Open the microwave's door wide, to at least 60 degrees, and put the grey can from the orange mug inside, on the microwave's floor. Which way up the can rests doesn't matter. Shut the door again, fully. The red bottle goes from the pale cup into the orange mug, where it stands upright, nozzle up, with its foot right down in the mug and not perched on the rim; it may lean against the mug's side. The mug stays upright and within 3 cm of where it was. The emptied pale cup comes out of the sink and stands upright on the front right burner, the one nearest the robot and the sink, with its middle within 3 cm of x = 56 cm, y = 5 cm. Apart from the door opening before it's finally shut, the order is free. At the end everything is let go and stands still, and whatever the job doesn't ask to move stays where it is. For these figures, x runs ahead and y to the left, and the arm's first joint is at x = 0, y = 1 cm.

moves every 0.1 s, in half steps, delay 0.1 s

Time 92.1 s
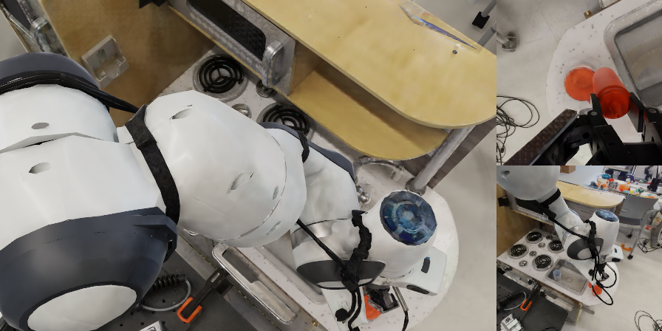C566 R551732295502600497463504593031e465588286

R524506484508518504490
R518506490508516504490
R515504493506514505490
R513502494506512506490
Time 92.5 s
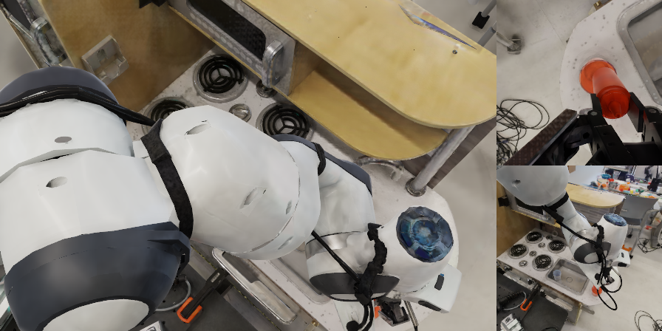C566 R556733291502600497470503595031e467591285

R511502496506510506490
R511502494506510505490
R511502494508510504490
R506502498508508504490e508506487
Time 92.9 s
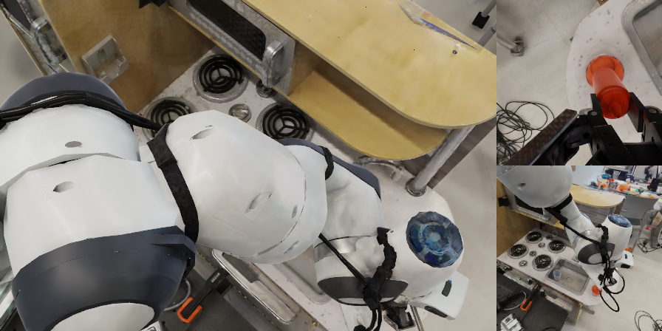C566 R558733289502600497474504596031e468592285

R501502502508506504490
R498502507508504506490
R497502509506504506490
R495500512506504506490
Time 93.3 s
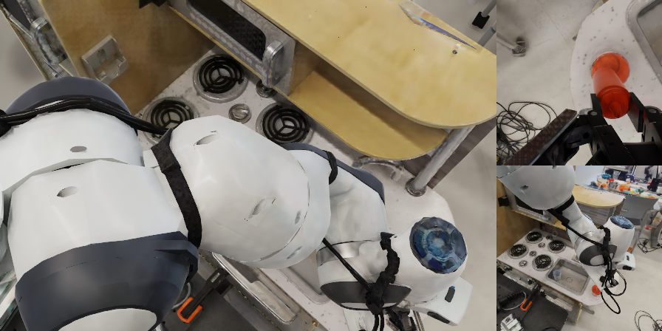C566 R559734288502600497476503597031e469592284

R495500512506502505490
R497500509506502505490
R497500505505502503490
hold
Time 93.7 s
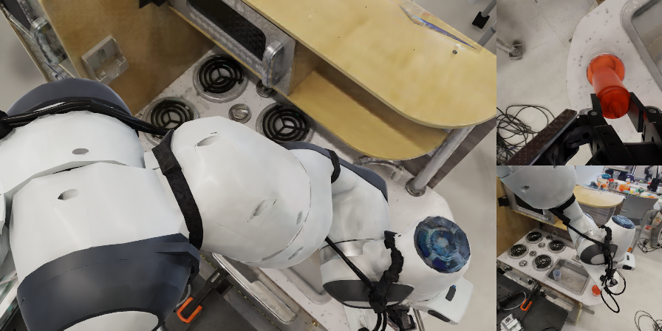C566 R558734289500600498477502597031e469593284

hold
hold
hold
R506510506501496497490
